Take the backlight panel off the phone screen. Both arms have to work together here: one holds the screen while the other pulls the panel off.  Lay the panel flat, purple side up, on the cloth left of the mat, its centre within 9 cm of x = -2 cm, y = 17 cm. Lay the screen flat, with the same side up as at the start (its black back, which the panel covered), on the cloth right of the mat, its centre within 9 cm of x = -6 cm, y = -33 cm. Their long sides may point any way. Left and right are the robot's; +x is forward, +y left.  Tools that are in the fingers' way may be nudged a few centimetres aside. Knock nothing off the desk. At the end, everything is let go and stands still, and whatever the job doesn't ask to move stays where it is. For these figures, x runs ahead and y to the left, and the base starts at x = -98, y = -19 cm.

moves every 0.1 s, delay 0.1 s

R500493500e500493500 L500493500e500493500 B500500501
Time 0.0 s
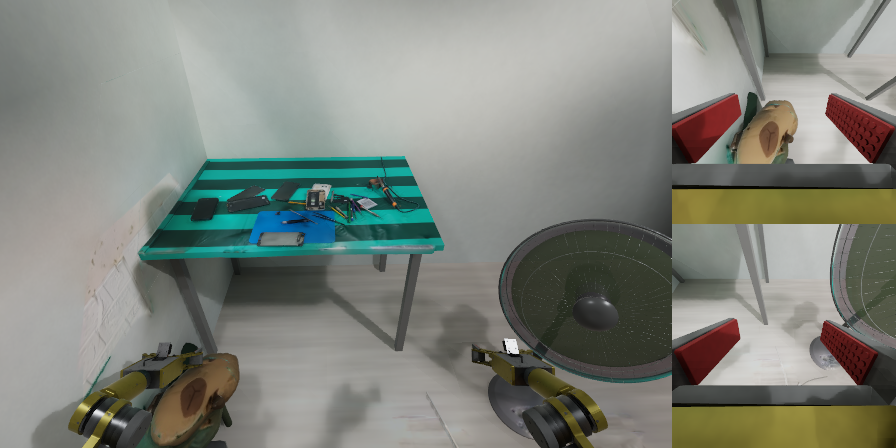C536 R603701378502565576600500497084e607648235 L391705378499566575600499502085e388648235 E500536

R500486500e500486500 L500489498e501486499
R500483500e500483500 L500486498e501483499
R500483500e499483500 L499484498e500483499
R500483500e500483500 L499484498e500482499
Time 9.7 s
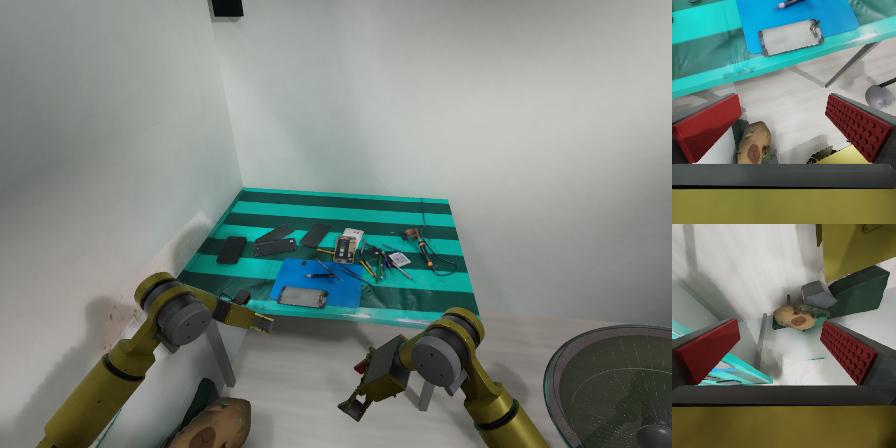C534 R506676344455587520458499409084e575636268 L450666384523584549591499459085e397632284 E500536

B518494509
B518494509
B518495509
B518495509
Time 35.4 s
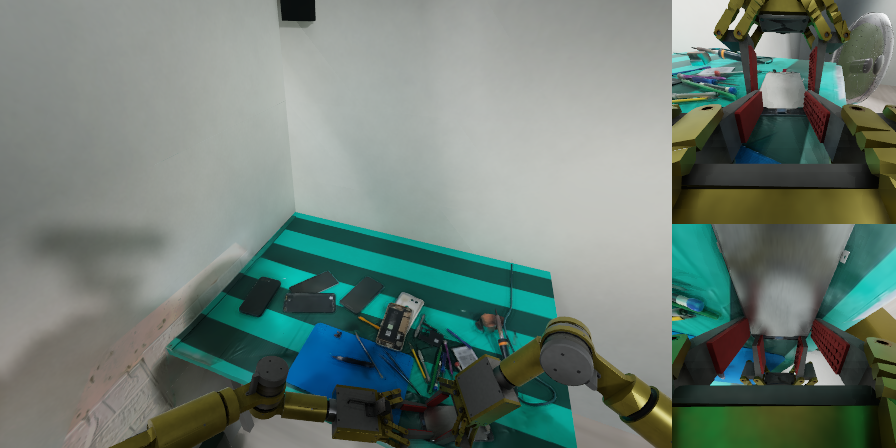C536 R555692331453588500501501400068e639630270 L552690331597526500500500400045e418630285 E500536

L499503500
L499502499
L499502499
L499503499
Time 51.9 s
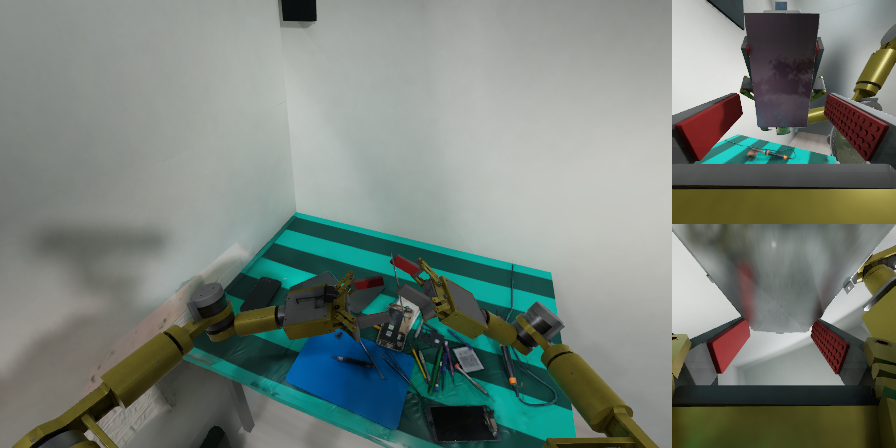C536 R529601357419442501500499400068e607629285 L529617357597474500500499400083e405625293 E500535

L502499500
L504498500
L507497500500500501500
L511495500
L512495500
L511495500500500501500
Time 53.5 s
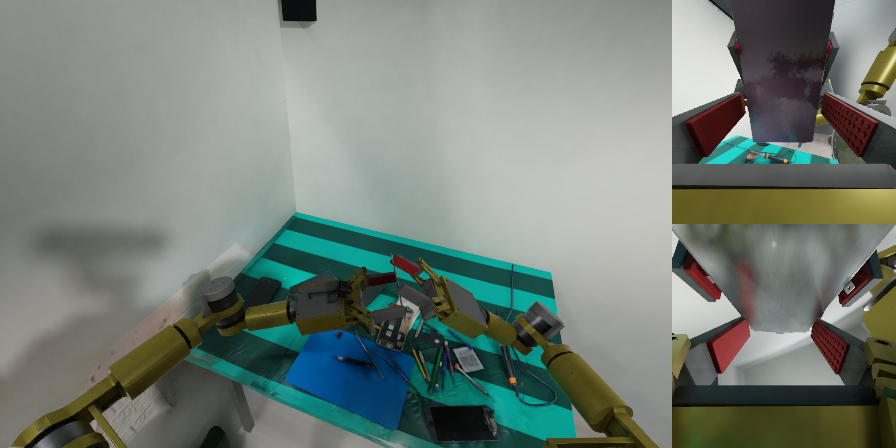C536 R529601357419442501500499400068e607629285 L535614357597476500500499400077e406623296 E500535

L500500500500500500490
L500500500500500500490
L500500500500500500490
L500500500500500500495
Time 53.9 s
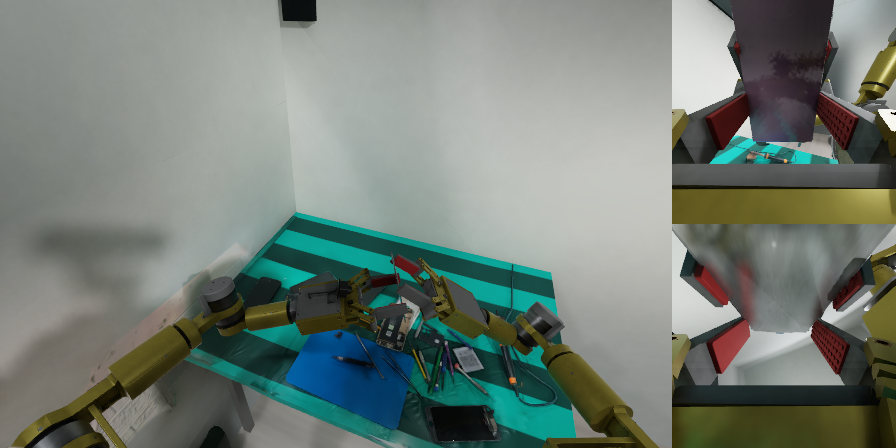C536 R529601357419442501500499400068e607629285 L535614357597476500500499400068e406623296 E500535

L500500500500500500495
L500500500500500500495
L500500500500500500505
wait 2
R500500500500500500516
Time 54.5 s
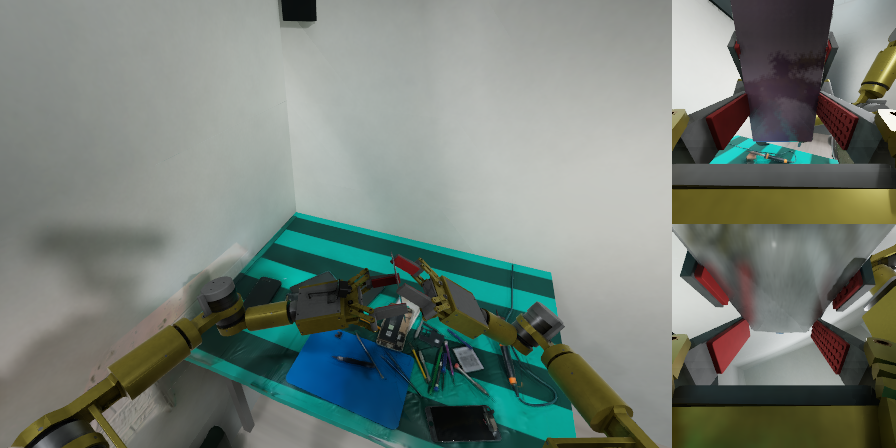C536 R529601357419442501500499400068e607629285 L535614357597476500500499400067e406623296 E500535

R500500500500500500516
R500500499500500500513
R500500500500500500506
hold
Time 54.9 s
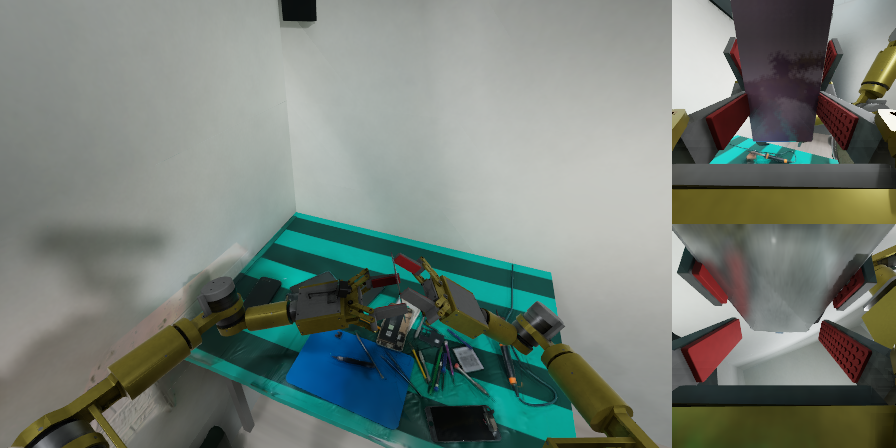C536 R529601357419442501500499400081e607629285 L535614357597476500500499400067e406623296 E500535

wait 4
R501500500 L499500500
R502501500
R507505500 L493504500500500501500
R513509500 L487507501500500502500
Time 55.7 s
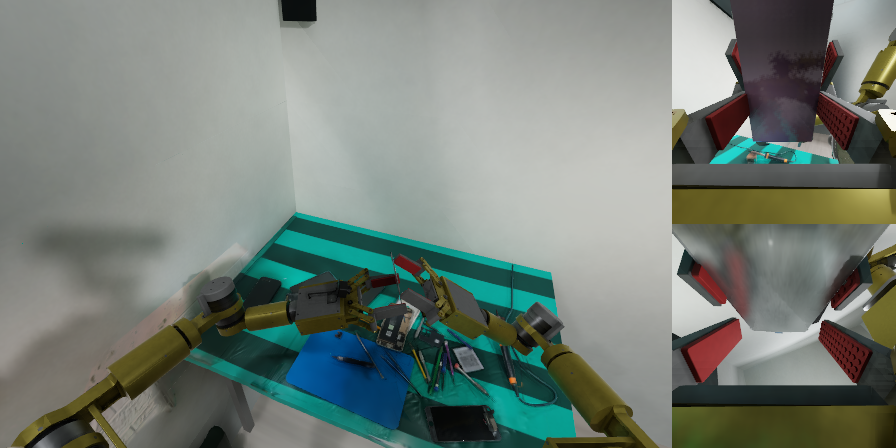C536 R530602356419441500500499400081e607629286 L535615357597476501500499400068e405622296 E500535

R517511500500500499500 L489521505500500509500
R519513499500500498500 L493533507500500515500
R519511495500501495500 L497541509501500520500
R518507493500501491500 L501549510501501524500
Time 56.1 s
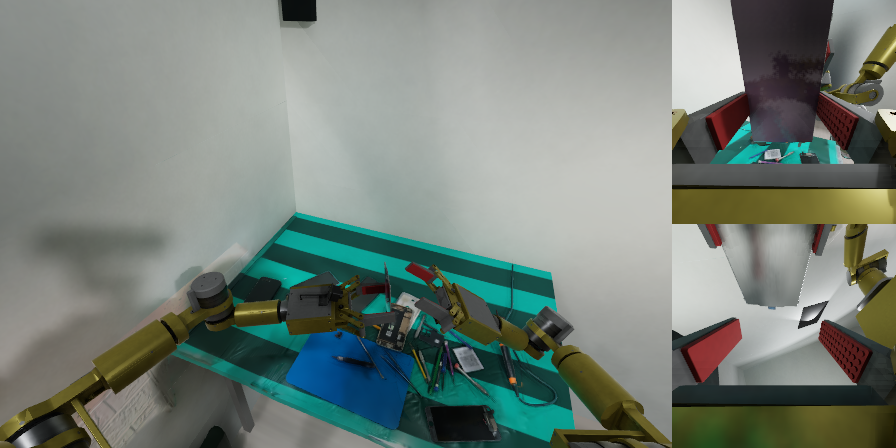C536 R537606356417444500500500400081e612628286 L531626359600493501501498400068e399620299 E500535

R518507489500500489500 L502550511501501525500
R518507488500500489500 L501550512501501524500
R518507488500500488500 L501550511501501524500e515474519
R518507488500500488500 L501549513501500525500e525477515
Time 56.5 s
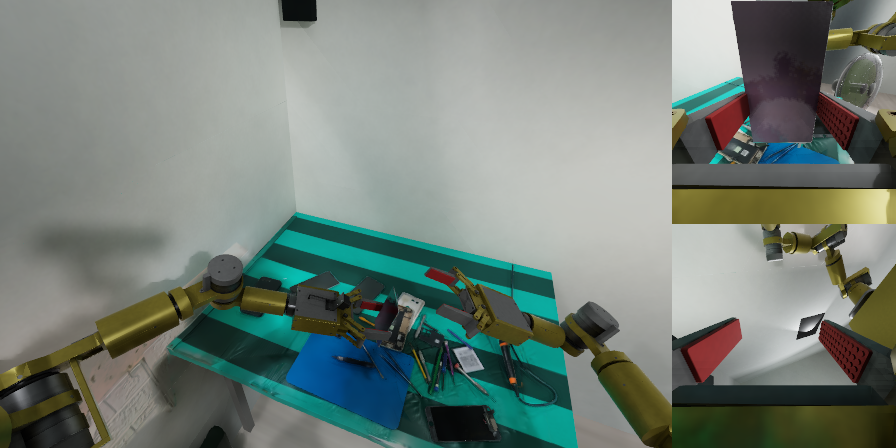C536 R545607352410457501499500400081e621631278 L531649365595530500501498400068e398607309 E500536

R517506489500501489500 L499544511502501524500
R516506490500501489500 L495540510502502522500
R511504493500500493500 L477529509503504520500
R506502496500500496500 L462518508503506519500e506489504
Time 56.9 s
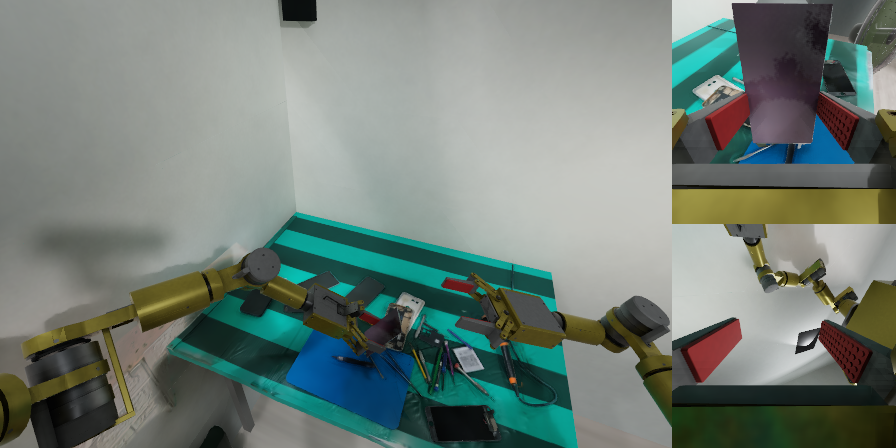C536 R552610347404472501499500400081e631632272 L529668369579561499498500400068e409597315 E500536

R502501498 L450513508503506518500e498497501
L447509507503506516500
L444509508504507517500
L443509508504507517500
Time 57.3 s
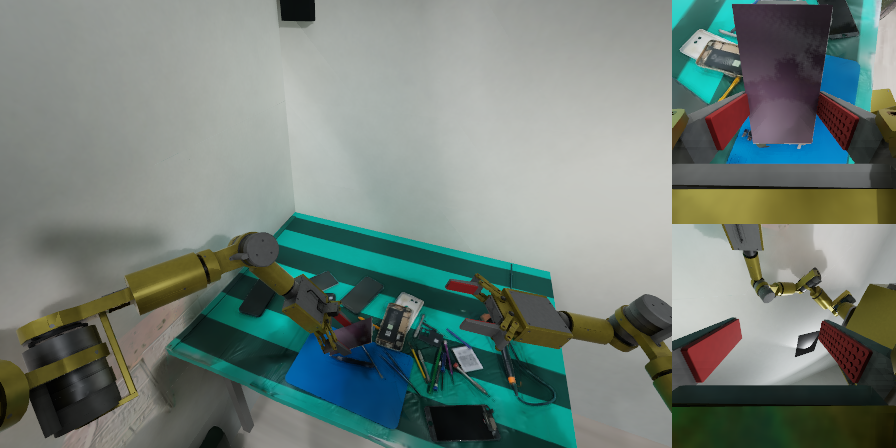C536 R553610347403474501499500400081e632631271 L508674371559581495488503401068e408592317 E500536

L443509508504507517500e496502499
L443509508504507517500e499507497
L447509505503506516500
L445509507503506517500
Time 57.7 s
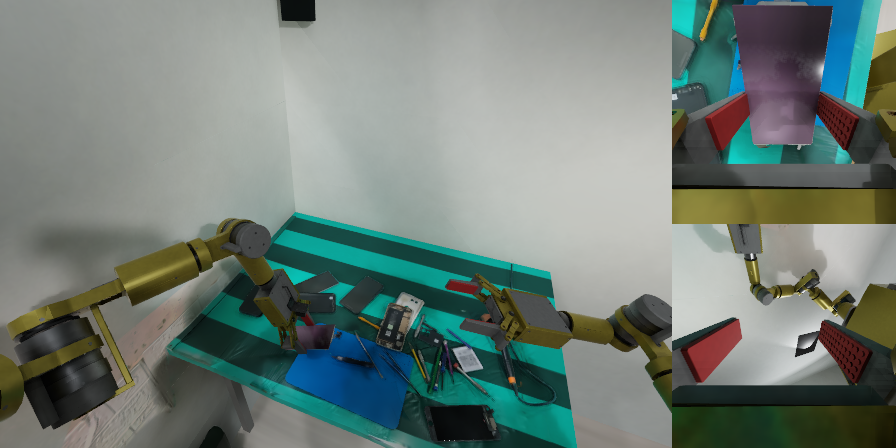C536 R553610347403474501499500400081e632631271 L482679375535594495476504403068e406590318 E500536

L444509507504507517500
L444509507504507517500e497511496
L452511506503506514500e502517493
L465514502501504510500
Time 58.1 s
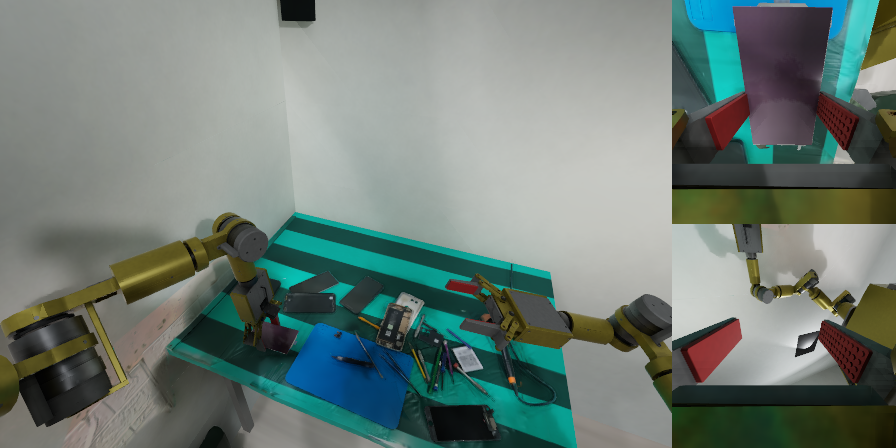C536 R553610347403474501499500400081e632631271 L456683379508600499465502406068e405590318 E500536

L479516502501502506500
L492518501
L497517499e509514493
L499514499e511513493
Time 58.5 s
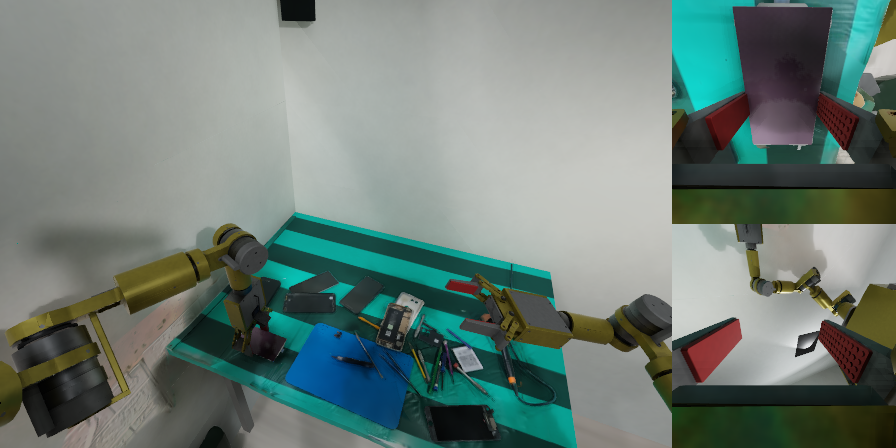C536 R553610347403474501499500400081e632631271 L449689380501600501462501407068e405593317 E500536

L503511497
L501507499
L499504500
L499502499
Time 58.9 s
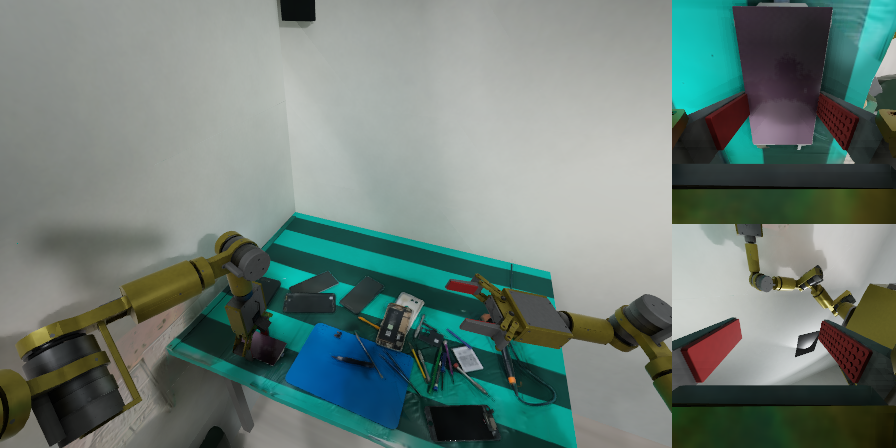C536 R553610347403474501499500400081e632631271 L449694379501600500462501407068e407596315 E500536

hold
hold
hold
hold
L500500500500500501516
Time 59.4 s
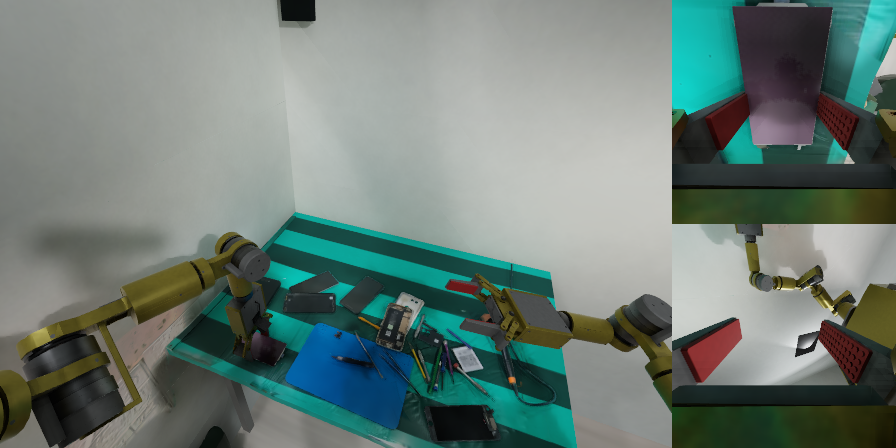C536 R553610347403474501499500400081e632631271 L449694379501600500462501407068e408597315 E500536

L500500500500500501516
L500499500500500500513
L500500500500500500505
hold
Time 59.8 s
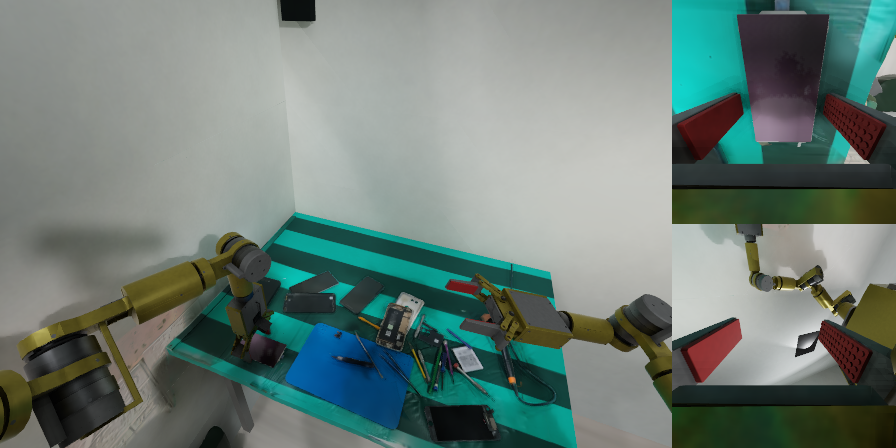C536 R553610347403474501499500400081e632631271 L449694379501600500462501407082e408596315 E500536

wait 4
L500498500
L500496500
L500485500
L500476500
L501470502
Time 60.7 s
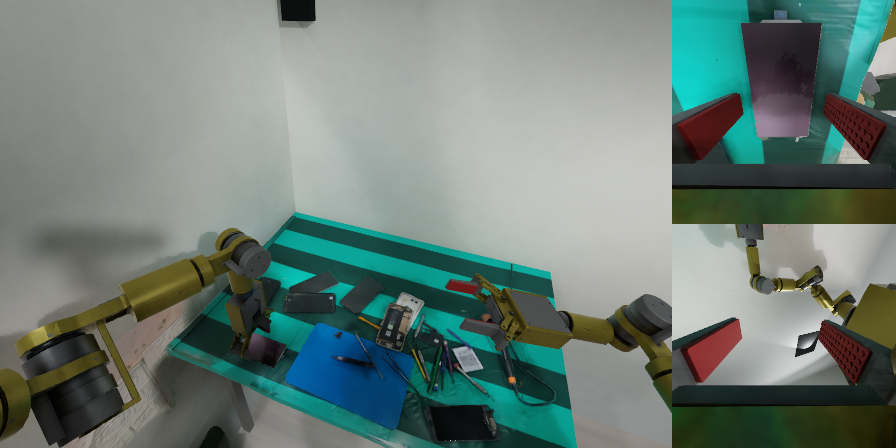C536 R553610347403474501499500400081e632631271 L449690379500600500462500408082e407596315 E500536

L500467501
L500479502
L501492502e503501499
L500498500e503503498
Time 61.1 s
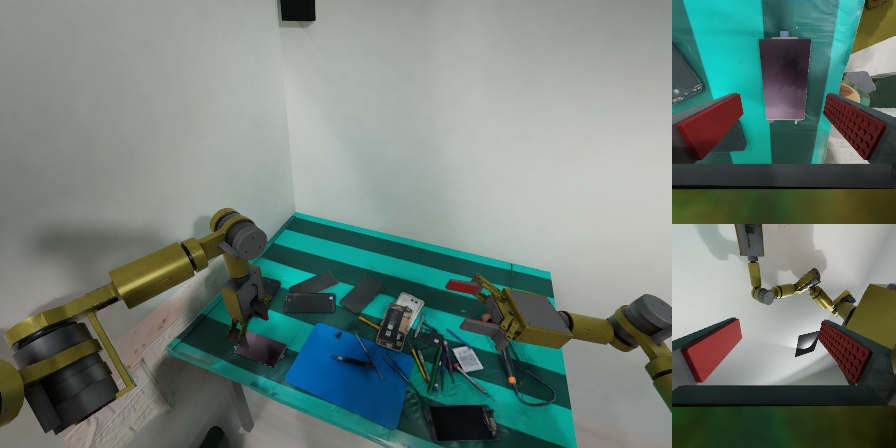C536 R553610347403474501499500400081e632631271 L449679379500600501462501407082e405593317 E500536

hold
hold
hold
hold
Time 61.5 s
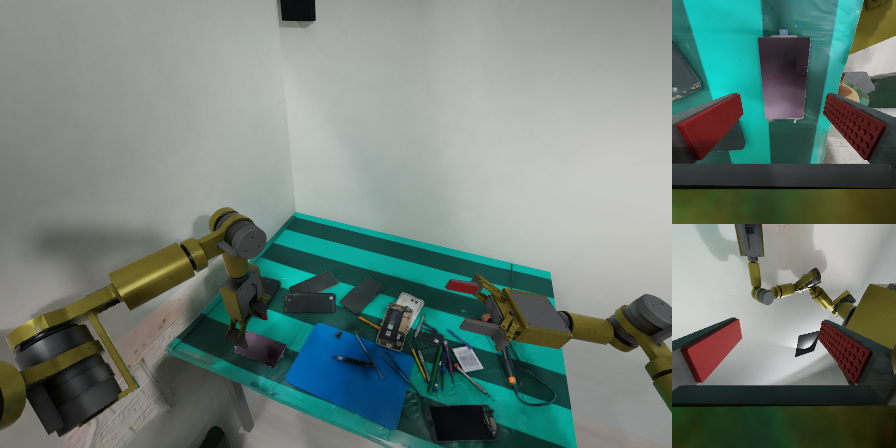C536 R553610347403474501499500400081e632631271 L449679379500600500462501407082e405593316 E500536

hold
hold
hold
hold
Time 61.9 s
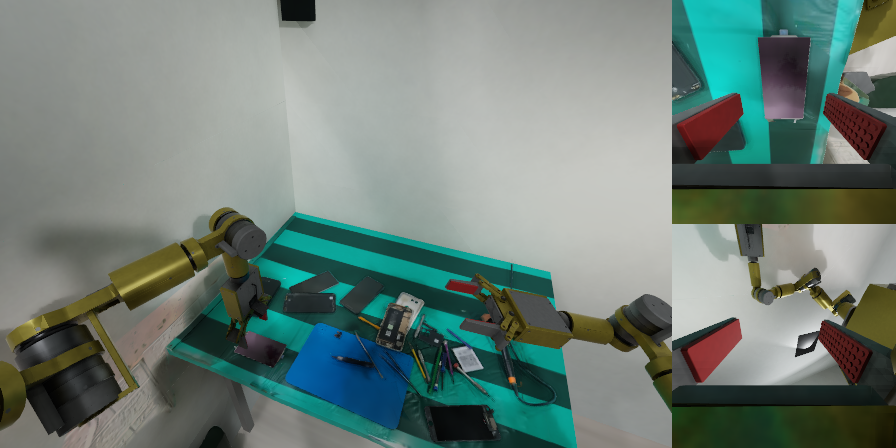C536 R553610347403474501499500400081e632631271 L449679379500600500462501407082e405593316 E500536

hold
hold
hold
hold
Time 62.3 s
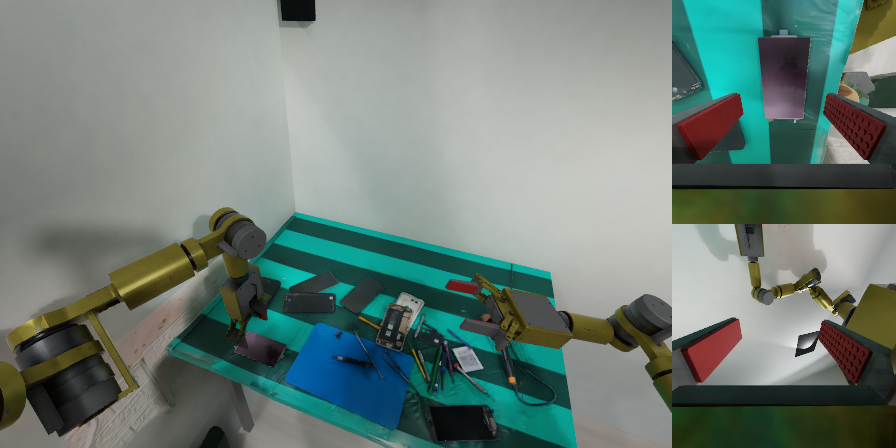C536 R553610347403474501499500400081e632631271 L449679379500600500462501407082e405593316 E500536

hold
hold
hold
hold
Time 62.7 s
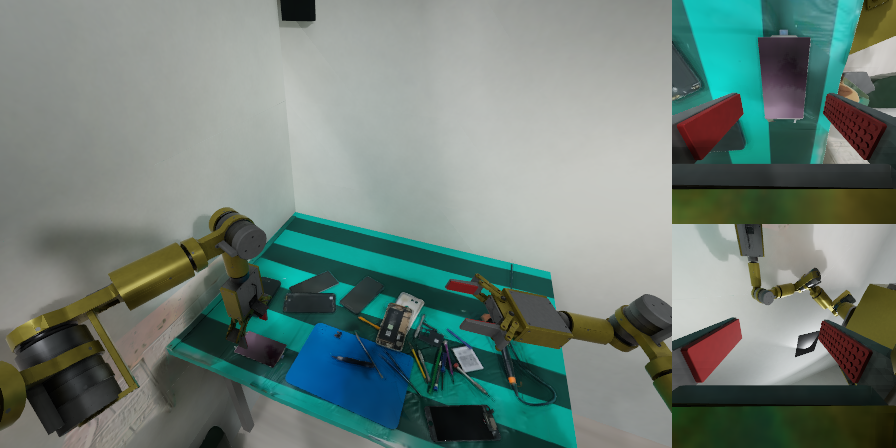C536 R553610347403474501499500400081e632631271 L449679379500600500462501407082e405593316 E500536

done
